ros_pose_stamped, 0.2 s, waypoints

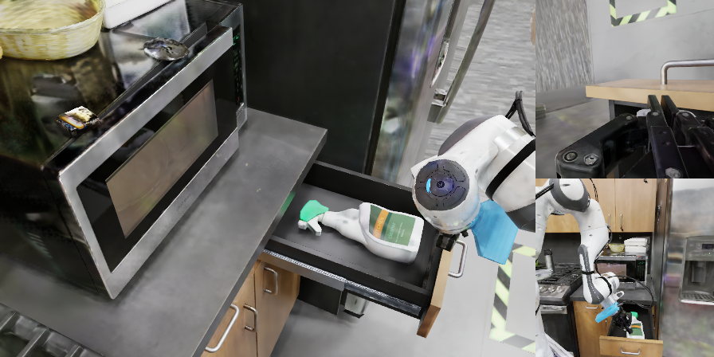R 362 -210 11, 9 -64 -77, -27 73 -63, 8. Camera 145 453 705, 56 -45 -70, -63 -78 0
pose: {position: {x: 0.3620, y: -0.2100, z: 0.0110}, orientation: {x: 0.145, y: -0.929, z: 0.341, w: 0.007}}
gripper: {position: 0.0083}

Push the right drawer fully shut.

pose: {position: {x: 0.3008, y: -0.2377, z: -0.0090}, orientation: {x: 0.149, y: -0.932, z: 0.329, w: -0.035}}
gripper: {position: 0.0004}
